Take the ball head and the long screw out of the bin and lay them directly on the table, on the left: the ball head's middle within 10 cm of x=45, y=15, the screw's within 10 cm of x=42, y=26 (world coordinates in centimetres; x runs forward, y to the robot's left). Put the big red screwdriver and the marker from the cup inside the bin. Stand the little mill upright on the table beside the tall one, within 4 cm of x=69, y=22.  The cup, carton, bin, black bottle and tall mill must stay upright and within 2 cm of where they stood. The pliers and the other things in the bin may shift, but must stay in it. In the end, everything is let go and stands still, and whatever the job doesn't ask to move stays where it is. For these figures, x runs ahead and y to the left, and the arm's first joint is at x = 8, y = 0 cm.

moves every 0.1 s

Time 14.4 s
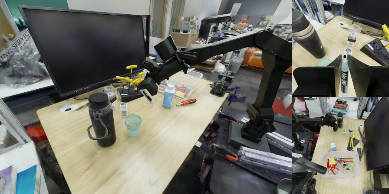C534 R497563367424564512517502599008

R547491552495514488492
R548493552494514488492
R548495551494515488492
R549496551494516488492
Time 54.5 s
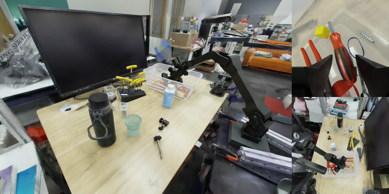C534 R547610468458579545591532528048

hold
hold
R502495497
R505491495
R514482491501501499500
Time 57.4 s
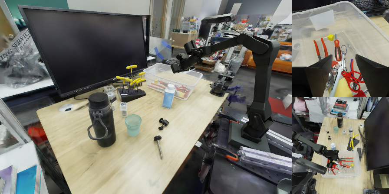C534 R559578456464571561586499552048

hold
hold
hold
hold
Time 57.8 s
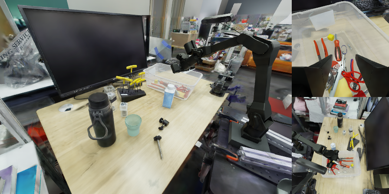C534 R559578456464570561586499552048

done
